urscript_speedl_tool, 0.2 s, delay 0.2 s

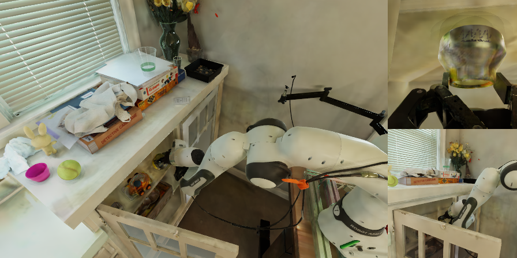R -192 860 661, -62 63 47, -61 0 -80, 61. Camera 932, 0 69 72, 100 0 0

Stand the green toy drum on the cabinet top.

speedl(in_tool([0.000, 0.000, 0.000, -0.02, 0.00, -0.02]), a=5)
rq_move(195)
